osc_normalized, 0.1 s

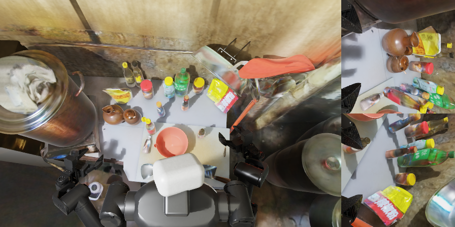R 379 -291 240, 74 35 -58, 42 -91 -1, 87. L 256 444 227, 74 -32 -59, -36 -93 6, 92. Camera 66 9 1380, 34 1 -94, 0 -100 -1

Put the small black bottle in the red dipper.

[0.000, 0.147, -0.063, -0.022, 0.017, 0.121, -0.58, 0.000, 0.000, 0.000, 0.000, 0.000, 0.000, -1.00]
